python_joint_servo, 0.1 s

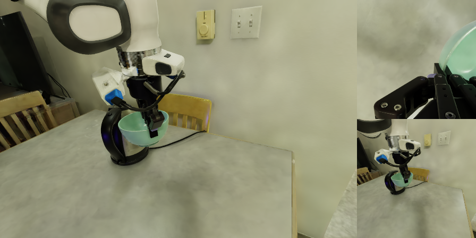R joints -5 17 -17 -112 15 131 0, 591 -200 220, 9 9 -99, 53 84 12, 5. Camera 279 -473 460, 76 46 -45, 48 -87 -8
arm.servo_j([-0.086, 0.300, -0.293, -1.949, 0.261, 2.289, 0.002])
arm.gripper.move(0.005)

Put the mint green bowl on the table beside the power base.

arm.servo_j([-0.037, 0.152, -0.291, -1.912, 0.196, 2.130, 0.147])
arm.gripper.move(0.000)
